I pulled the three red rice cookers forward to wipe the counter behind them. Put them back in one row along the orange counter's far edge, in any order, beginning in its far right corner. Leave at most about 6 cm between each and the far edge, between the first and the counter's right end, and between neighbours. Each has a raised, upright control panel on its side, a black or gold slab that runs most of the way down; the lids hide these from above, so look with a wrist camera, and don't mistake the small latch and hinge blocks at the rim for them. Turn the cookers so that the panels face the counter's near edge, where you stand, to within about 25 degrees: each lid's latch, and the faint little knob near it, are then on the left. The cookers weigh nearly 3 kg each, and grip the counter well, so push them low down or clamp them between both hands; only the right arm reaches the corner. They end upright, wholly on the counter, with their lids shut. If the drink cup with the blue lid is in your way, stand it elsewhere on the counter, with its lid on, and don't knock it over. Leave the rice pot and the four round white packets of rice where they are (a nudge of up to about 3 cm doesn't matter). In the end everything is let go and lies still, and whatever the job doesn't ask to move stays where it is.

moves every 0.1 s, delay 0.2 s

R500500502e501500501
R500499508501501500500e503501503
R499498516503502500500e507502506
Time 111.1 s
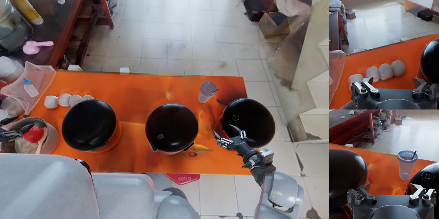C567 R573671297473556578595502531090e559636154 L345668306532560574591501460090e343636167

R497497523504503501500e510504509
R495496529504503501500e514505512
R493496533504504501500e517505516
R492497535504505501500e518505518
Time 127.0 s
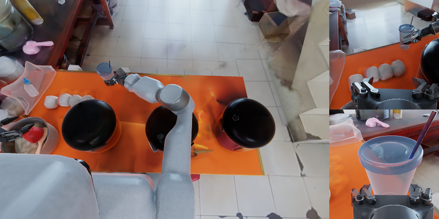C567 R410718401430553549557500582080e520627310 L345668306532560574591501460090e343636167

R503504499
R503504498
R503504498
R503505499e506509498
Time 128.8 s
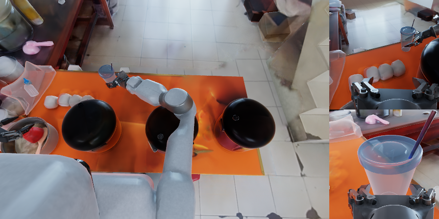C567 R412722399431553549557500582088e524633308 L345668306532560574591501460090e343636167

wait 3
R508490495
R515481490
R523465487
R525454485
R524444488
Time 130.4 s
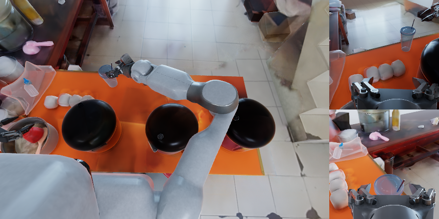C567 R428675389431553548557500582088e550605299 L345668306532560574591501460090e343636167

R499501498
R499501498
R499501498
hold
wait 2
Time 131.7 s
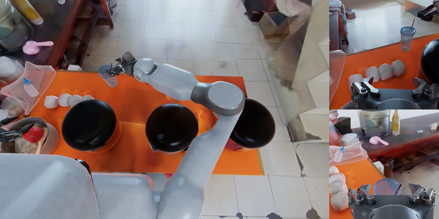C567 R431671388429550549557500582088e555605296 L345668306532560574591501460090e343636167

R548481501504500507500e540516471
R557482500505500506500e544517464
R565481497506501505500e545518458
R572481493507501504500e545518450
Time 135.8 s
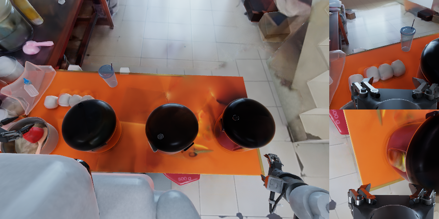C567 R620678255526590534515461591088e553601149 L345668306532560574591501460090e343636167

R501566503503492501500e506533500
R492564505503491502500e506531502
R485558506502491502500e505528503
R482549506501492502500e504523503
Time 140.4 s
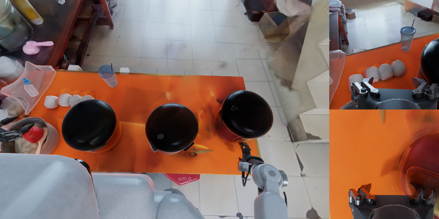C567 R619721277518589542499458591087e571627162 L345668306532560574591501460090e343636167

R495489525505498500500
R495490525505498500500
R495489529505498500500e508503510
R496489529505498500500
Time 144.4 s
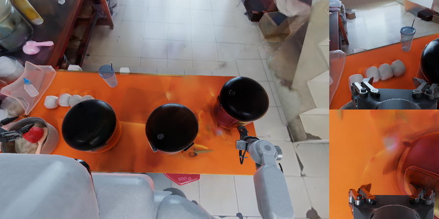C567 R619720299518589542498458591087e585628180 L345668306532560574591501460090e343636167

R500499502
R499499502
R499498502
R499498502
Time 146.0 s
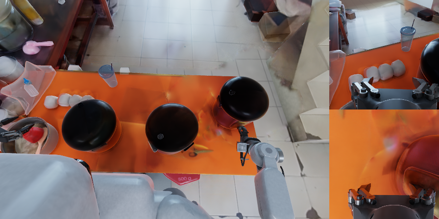C567 R619719300516587546494454589088e583628178 L345668306532560574591501460090e343636167

R501502504
R500500507
R499497511
R499494514
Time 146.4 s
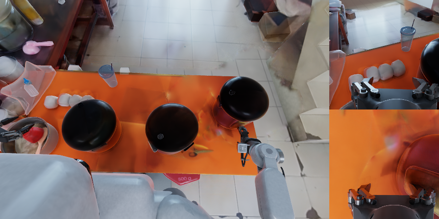C567 R620721300516587546494455589088e584628178 L345668306532560574591501460090e343636167

R498491518
R497488521503499500500
R496487523504499500500
R497489523504499500500
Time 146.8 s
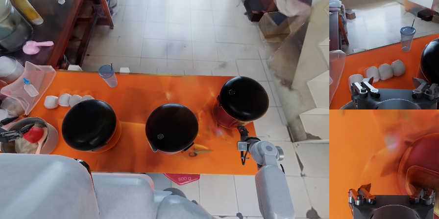C567 R621721300516589543495457590087e585628181 L345668306532560574591501460090e343636167

R497490523504498500500
R497490522503498499500
R496491521503499500500
R496491522504499500500
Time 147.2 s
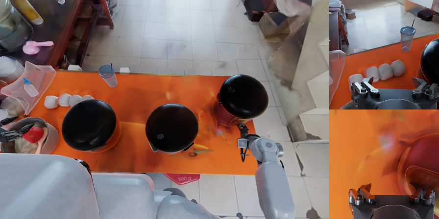C567 R621720304516589544495457590087e586628183 L345668306532560574591501460090e343636167

R496491522504498500500
R496490522503498500500
R496489522503498500500
R496491527503498500500e507499516
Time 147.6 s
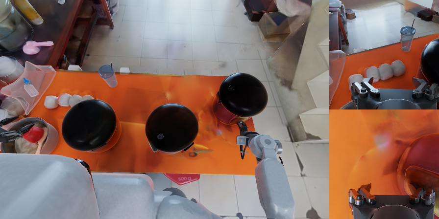C567 R621720306517588544495456590087e588628186 L345668306532560574591501460090e343636167

R495488531504498500500e507500516
R495487534505498500500e508499518
R496488532505498499500
R495487533505497500500e506499516
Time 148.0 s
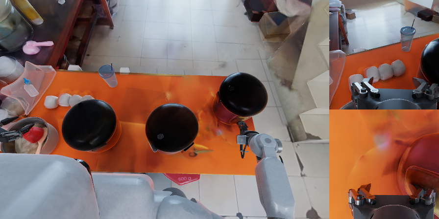C567 R621721307517589542496458591088e588628187 L345668306532560574591501460090e343636167

R493485537506497500500e507499517
R494484540507497499500e507499519
R494486544506497500500e509498524
R494487538505497500500
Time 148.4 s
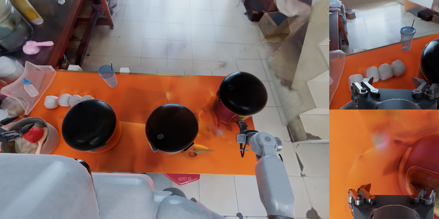C567 R621721308517589542496458591088e589627188 L345668306532560574591501460090e343636167

R494489541505497500500e509497526
R493483544506497499500e509498524
R493483546506497499500e509498526
R493485541505496499500
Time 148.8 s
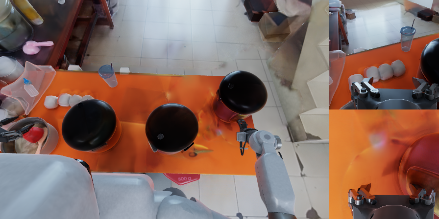C567 R621721310517589542497458591088e590627190 L345668306532560574591501460090e343636167

R493486546506496499500e509497528
R493486552506496500500e511496533
R491484551506496499500e510496531
R493486554506496499500e511495536
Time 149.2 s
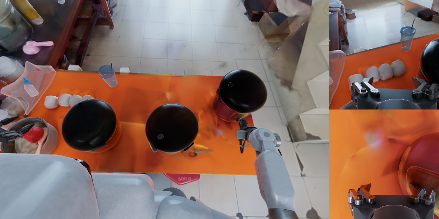C567 R622721311517589542497458591088e591627193 L345668306532560574591501460090e343636167

R492486548505495499500
R492487553506495499500e510494536
R492487559506495499500e512493541
R491484549505495499500
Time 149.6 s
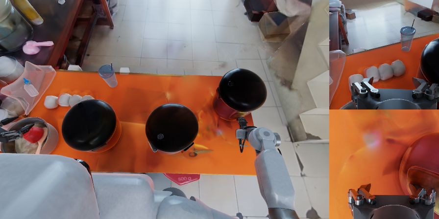C567 R622721313517589541498458591088e591627194 L345668306532560574591501460090e343636167

R492484551505496499500e509495534
R491479553507496499500e508495531
R491479555507496499500e508495533
R490481546505495498500
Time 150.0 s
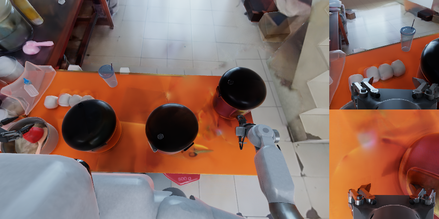C567 R622721316517590541498459591088e592626197 L345668306532560574591501460090e343636167

R490482534505496499500e503498515
R490481537506496499500e503498516
R490481539507496499500e504497518
R490481540507496499500e504497519
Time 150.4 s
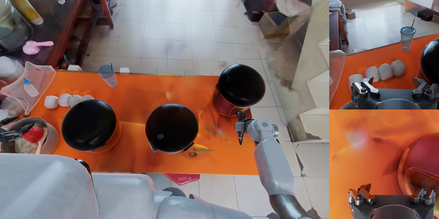C567 R622720321517589541497459591088e594625202 L345668306532560574591501460090e343636167

R490482541506496500500e504497521
R491484534505496499500
R491483532505496500500e503498515
R492484529505497500500
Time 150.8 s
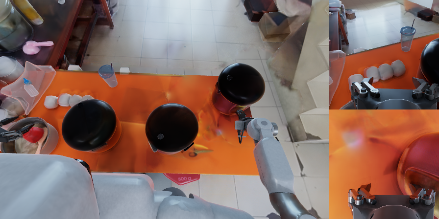C567 R622720324517589542496458591087e594625204 L345668306532560574591501460090e343636167

R495488520504498500500
R497491515503499500500
R498491516503499500500
R498491515504499500500
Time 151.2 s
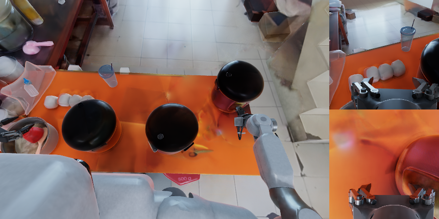C567 R621718329516589544494457590087e595624207 L345668306532560574591501460090e343636167

R497490514504499499500
R497490513504499499500
R497490513503499500500
R500500500500500500500
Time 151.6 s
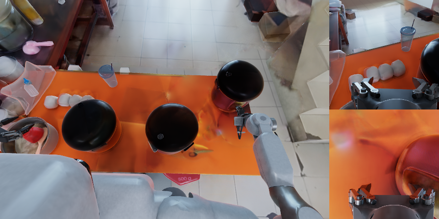C567 R621718329517588544495457590087e595624208 L345668306532560574591501460090e343636167

hold
R500499500
hold
hold
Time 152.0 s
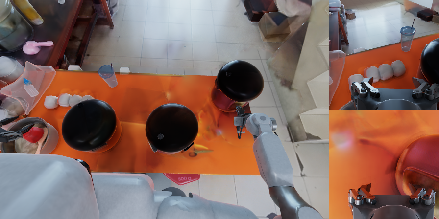C567 R621718329517589543495457590087e595624208 L345668306532560574591501460090e343636167

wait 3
R488502492498498503500e499501494
R459509467494493510500e496503478
R427513432488487516500e490504457
R408508401485481518500e483502439
R403494386485477517500e475497430
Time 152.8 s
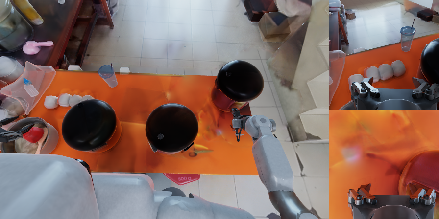C567 R608719322504591540491460591088e593624202 L345668306532560574591501460090e343636167

R413482382486476513500e469490430
R431476393488476508500e467486438
R452478414491480504500e470485452
R474486445494488501500e479488469
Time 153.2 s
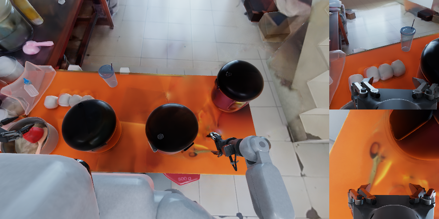C567 R568716281473595517465473590088e584623179 L345668306532560574591501460090e343636167

R492496475497497500500e490494486
R499501492
R501502496
R501502496
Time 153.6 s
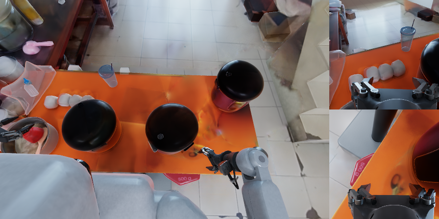C567 R557710264468595507453477585088e576619167 L345668306532560574591501460090e343636167

R501502496
R501502496
R501501496
R501501497
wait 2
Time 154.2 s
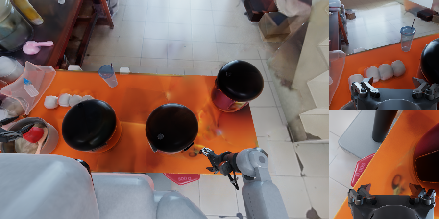C567 R557711263468595507453478585088e576619167 L345668306532560574591501460090e343636167

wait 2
R496502498500501501500e499500499
R484509493499505506500e494500493
R466516486499510513500e487501485
R451521481500515519500e479502477
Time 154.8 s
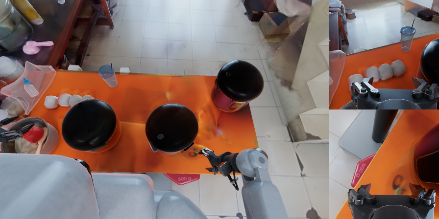C567 R556712262467594507455477586088e575619166 L345668306532560574591501460090e343636167

R441521481500521523500e472503472
R435517484500525526500e468504470
R432511490501527527500e464505470
R434505497501529526500e462505471
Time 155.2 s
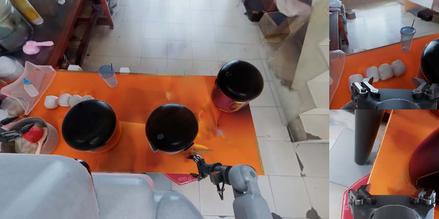C567 R536720256445581519484468593088e567620158 L345668306532560574591501460090e343636167

R440500503500530525500e462505474
R450496507500528522500e464505478
R461494510501524518500e468504482
R472494510501519514500e475504487
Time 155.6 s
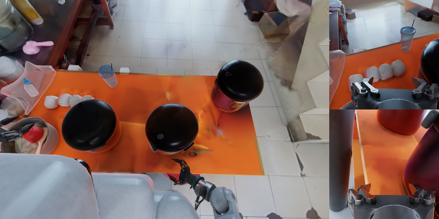C567 R511722256433558546534469589088e553621148 L345668306532560574591501460090e343636167

R483496507500511508500e484503492
R493498504500505503500e493502497
R498498503
R499498502
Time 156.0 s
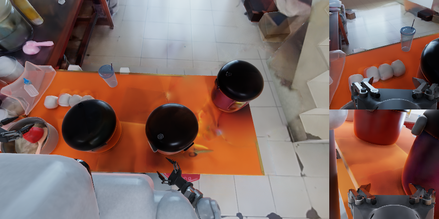C567 R502721259437548561557475578088e544622143 L345668306532560574591501460090e343636167

R500498502
hold
hold
hold
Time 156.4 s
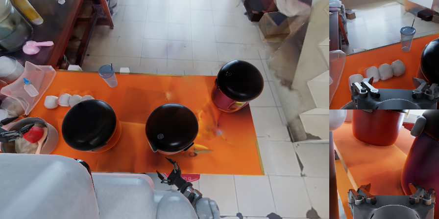C567 R501720259437547562558475578088e544622143 L345668306532560574591501460090e343636167

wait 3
R502499502
R503499506
R502500508
R501499510
R501499509
R501498508
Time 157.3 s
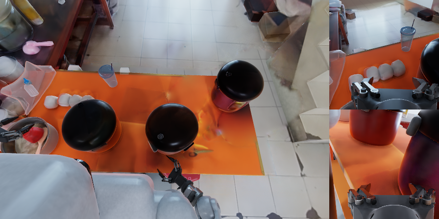C567 R503720262438547562559476577088e545623144 L345668306532560574591501460090e343636167

R502498508
R503497511
R505495514
R507493517
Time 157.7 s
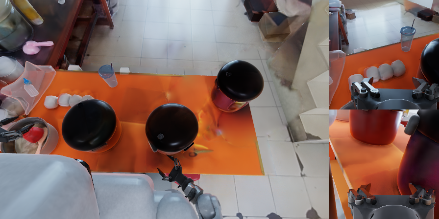C567 R503721263437548560557477579088e547624145 L345668306532560574591501460090e343636167

R510491519503502500500
R512490523504503500500
R510491525504504500500
R509490529505505500500e502512502
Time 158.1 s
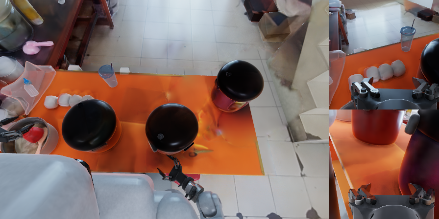C567 R502721263435549558556479580087e549625146 L345668306532560574591501460090e343636167

R507490530505506500500
R504491526505506500500
R501492525505506501500
R502491525505506501500
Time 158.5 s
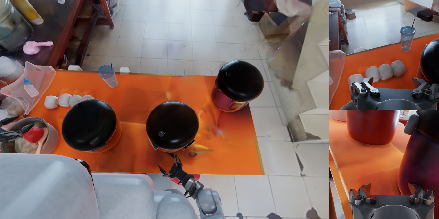C567 R503721267436549560557479579086e550628146 L345668306532560574591501460090e343636167

R502490524504505501500
R503490524504505501500
R503490524504505501500
R503489531505507501500e500516503
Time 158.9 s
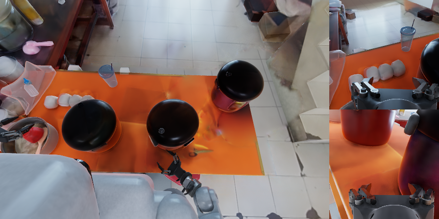C567 R502721270438548562560479577087e549631146 L345668306532560574591501460090e343636167

R503487528506506501500
R503489524505505500500
R503490521504505501500
R504489522504505501500
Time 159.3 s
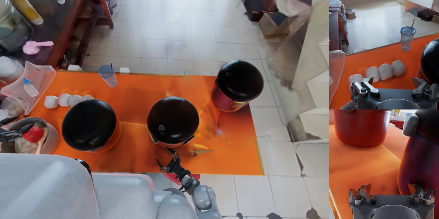C567 R501720274440547565563479574086e549633147 L345668306532560574591501460090e343636167

R504490522504505501500
R504490523504505500500
R504490524504505500500
R505490523505505500500
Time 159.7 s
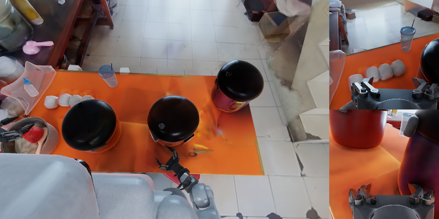C567 R500720277441547566566480573086e549635147 L345668306532560574591501460090e343636167

R505490524505506500500
R505490526505507501500e496516502
R504490527505506501500
R507489525505506500500e498513503
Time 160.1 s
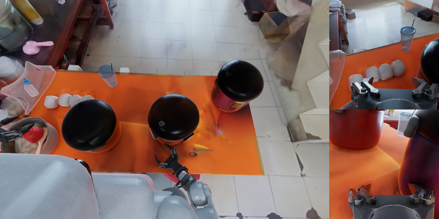C567 R499720280443546568568480571087e548638147 L345668306532560574591501460090e343636167

R508489529505507500500e499516504
R507489533506507500500e498521506
R505488531506506501500
R511485550508510500500e497532509
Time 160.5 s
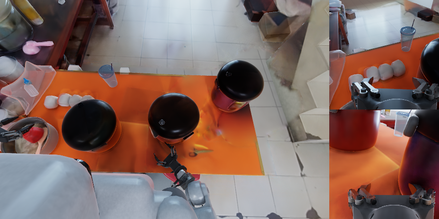C567 R498721280444547568569482570088e547639147 L345668306532560574591501460090e343636167

R500500500500500500500
R500500500500500500500
R497499495
R499502493
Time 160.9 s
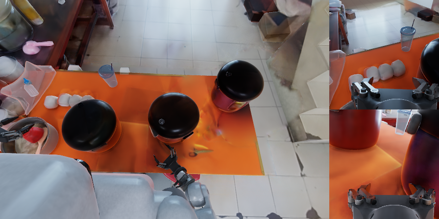C567 R498721279444548568570482569088e546638147 L345668306532560574591501460090e343636167

hold
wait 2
R502499502502500501500
R503499505504500501500
R505501508505500501500
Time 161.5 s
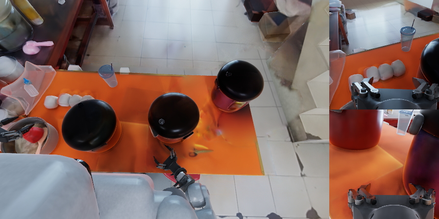C567 R498721278443547568569482570088e546637146 L345668306532560574591501460090e343636167

R504501509506501501500
R505501508503501500500
R504501507
R504499507
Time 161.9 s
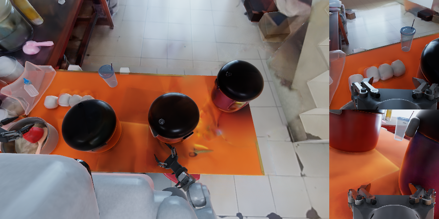C567 R499720281443542571569478569088e546640147 L345668306532560574591501460090e343636167

R505498506
R507497509
R508497513
R511496516
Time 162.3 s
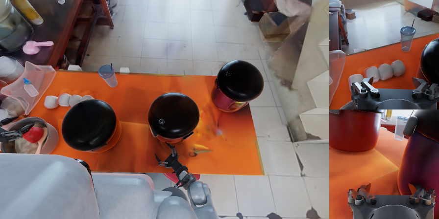C567 R500721281442542570569479570088e547641148 L345668306532560574591501460090e343636167

R514495518503502500500
R513494520503504499500
R512494521503505499500
R510493522503506499500
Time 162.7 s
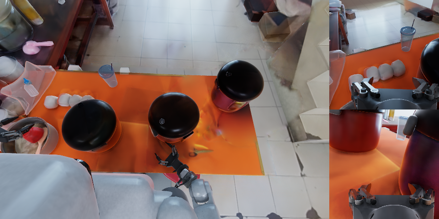C567 R500721282440543567567481572086e549642149 L345668306532560574591501460090e343636167

R511494528504507499500e498515504
R513491530505508499500e498514504
R510491528504507499500
R511489530505508499500e497514503
